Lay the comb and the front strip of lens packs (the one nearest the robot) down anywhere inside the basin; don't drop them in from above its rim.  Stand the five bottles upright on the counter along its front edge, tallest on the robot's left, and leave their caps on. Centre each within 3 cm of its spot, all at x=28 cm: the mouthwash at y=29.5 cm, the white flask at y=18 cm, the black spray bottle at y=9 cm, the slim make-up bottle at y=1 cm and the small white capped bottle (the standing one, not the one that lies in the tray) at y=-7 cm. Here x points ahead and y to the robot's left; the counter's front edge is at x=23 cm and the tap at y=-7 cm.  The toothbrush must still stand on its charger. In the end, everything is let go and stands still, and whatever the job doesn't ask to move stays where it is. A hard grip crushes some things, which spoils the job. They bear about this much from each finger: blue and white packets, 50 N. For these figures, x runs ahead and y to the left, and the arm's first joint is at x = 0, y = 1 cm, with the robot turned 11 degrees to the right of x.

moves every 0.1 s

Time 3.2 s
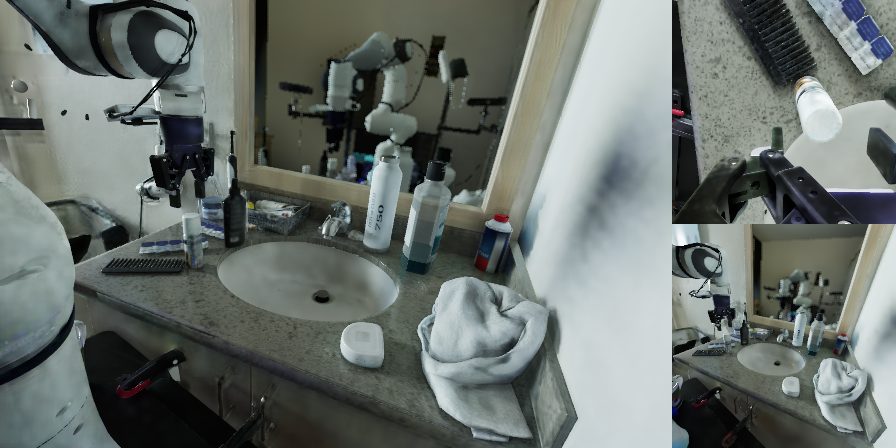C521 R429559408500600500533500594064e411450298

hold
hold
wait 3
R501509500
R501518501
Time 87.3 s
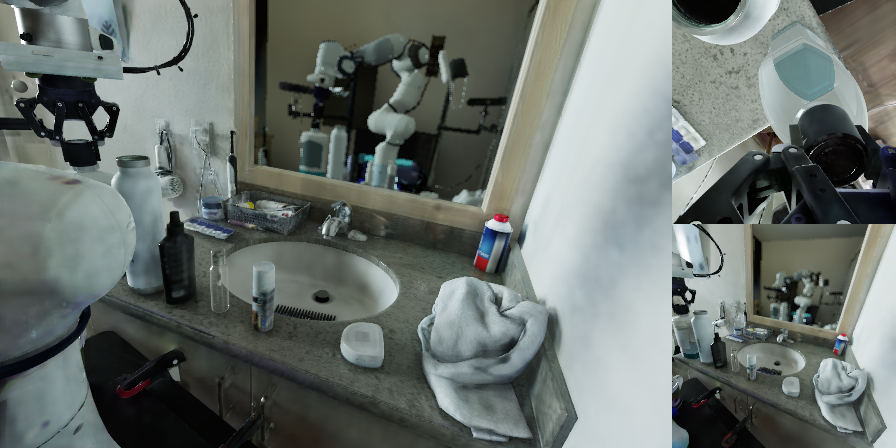C521 R388538396494599510419501442041e425453275

R499500503499500500531
R499500503499500500531
R499492502499499500531
R499482503499499500524
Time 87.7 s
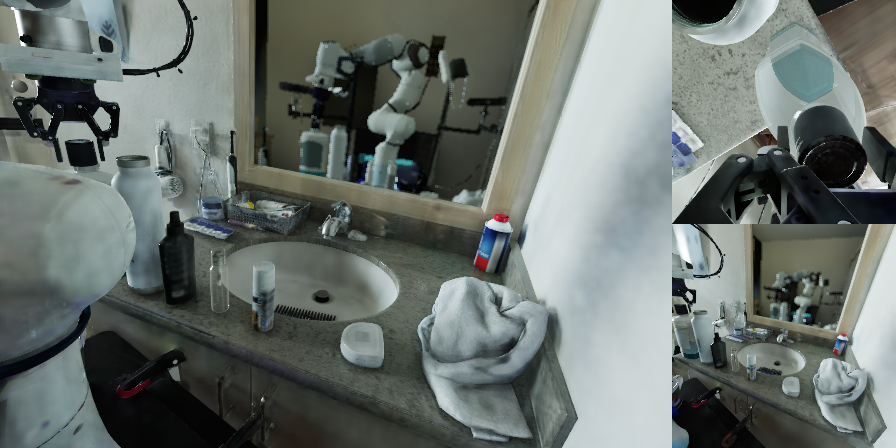C521 R387539396494599509419500442062e425453276

R502463504500500500515
R504447504500500500506
R512436508
R520429512
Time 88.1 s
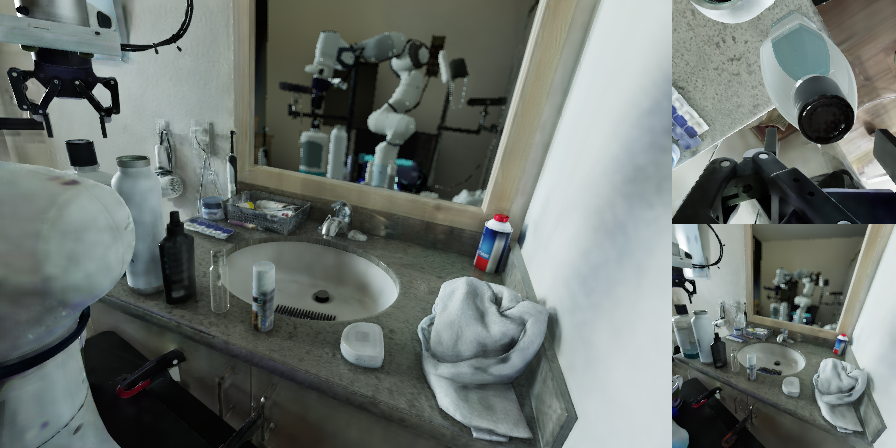C521 R387527399492599510419500442072e425453276

R529435517
R534444520
R532456520497499498500
R529464519497499498500
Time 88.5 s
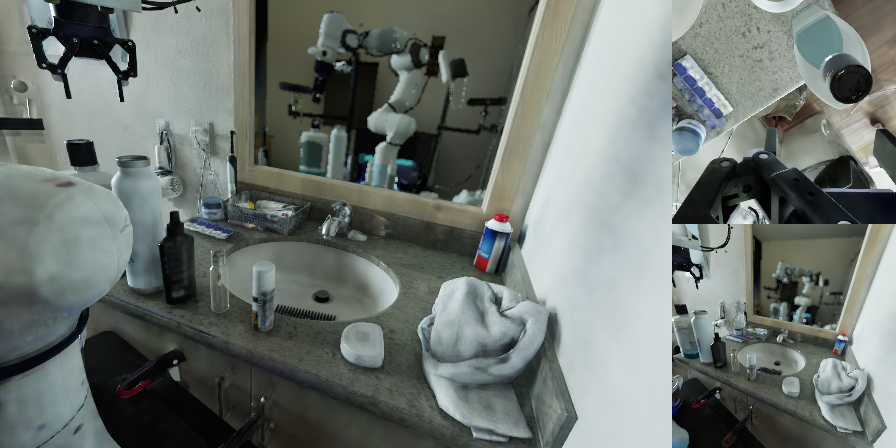C521 R394513404491599512419500442072e425452279

R523472516496499498500
R520477512497499498500
R515482506497499497500
R512486502497499497500
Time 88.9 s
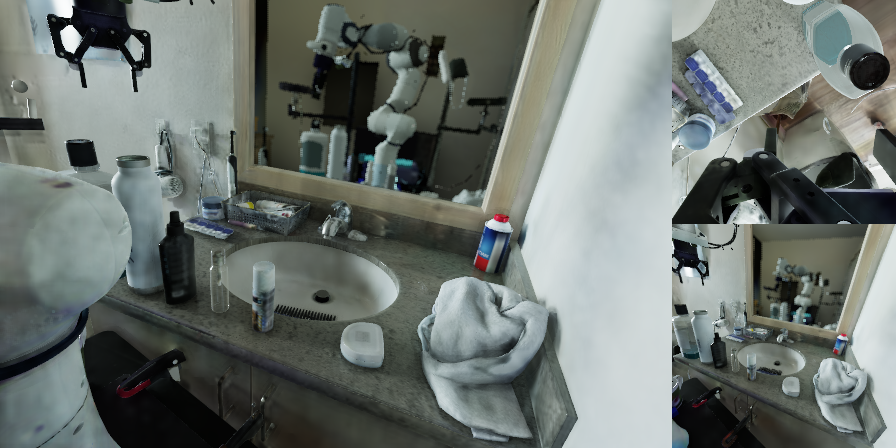C521 R397509409491599511419499442072e425450283

R510488498498499497500
R510489497498500497500
R510489497498500497500
R510489497498500497500
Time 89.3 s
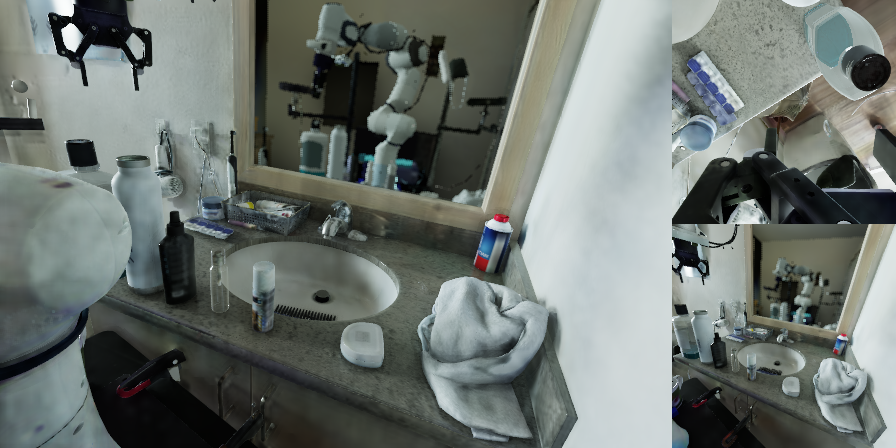C521 R398508409492599510419499441072e425450284

R508490498
R505494499
R502498500
hold
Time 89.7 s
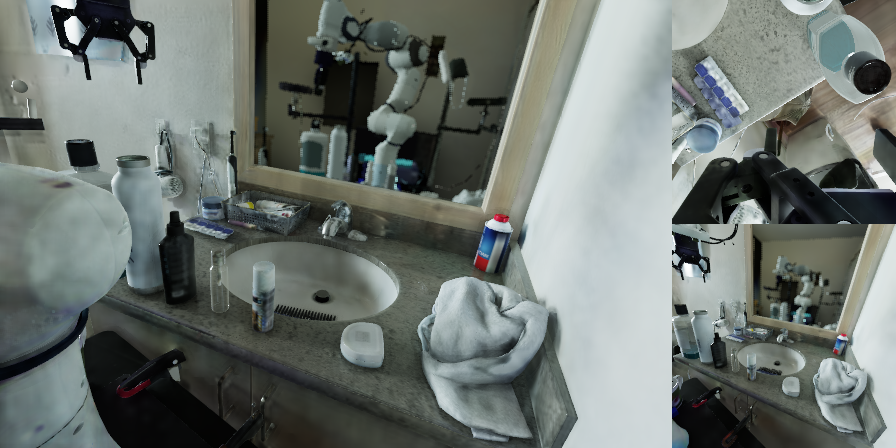C521 R400506408494599509419500441072e425450285

hold
hold
hold
hold
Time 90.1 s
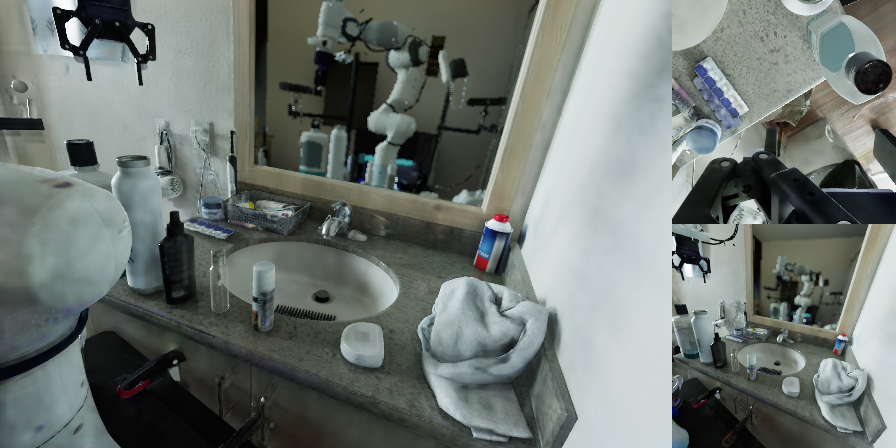C521 R400506409494599509419500441072e426450285

hold
hold
hold
hold
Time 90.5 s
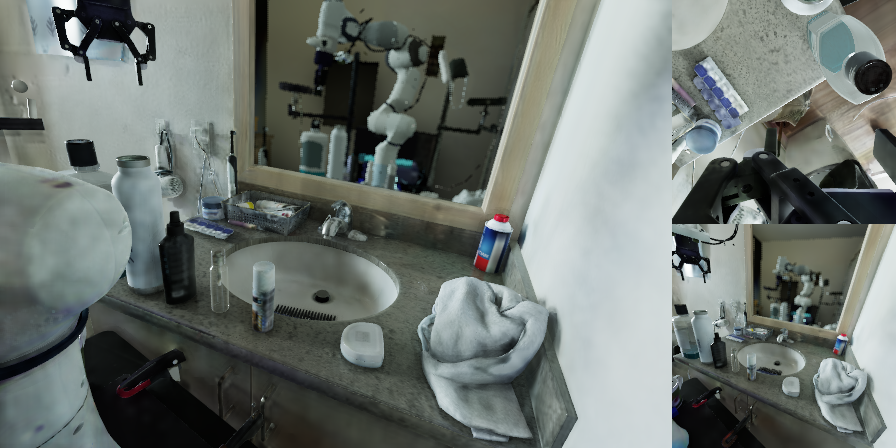C521 R400506408494599509419500441072e426450285

hold
hold
hold
hold
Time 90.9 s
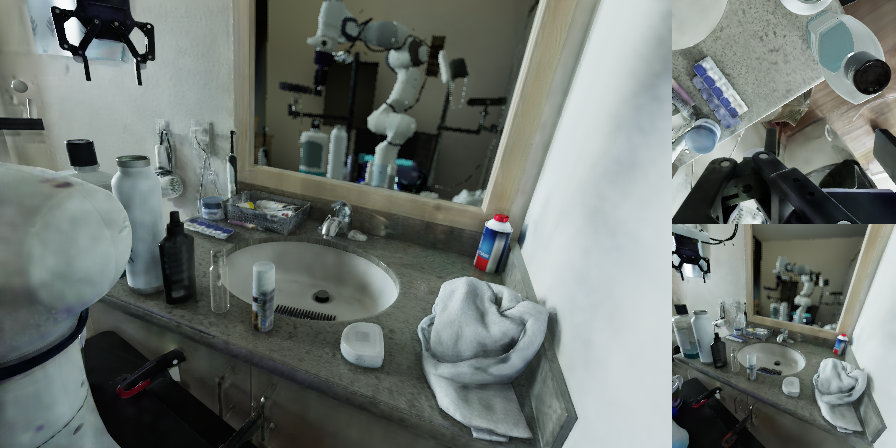C521 R399506408494599509419500441072e426450285

hold
hold
hold
hold
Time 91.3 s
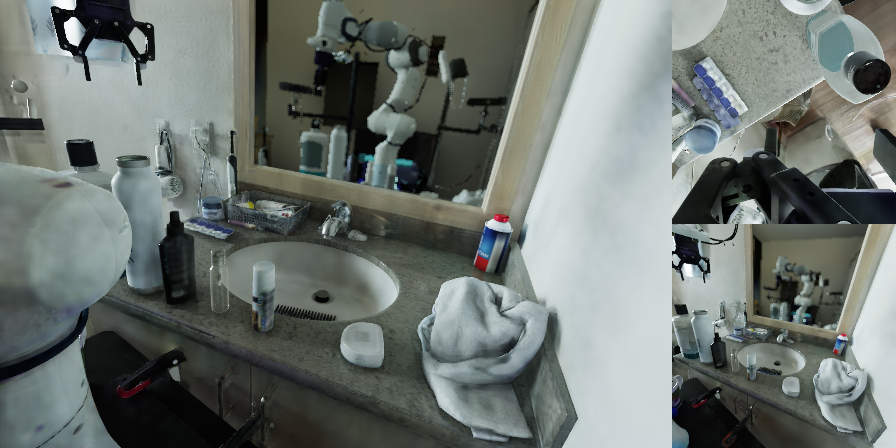C521 R399506408494599509419500441072e426450285

done
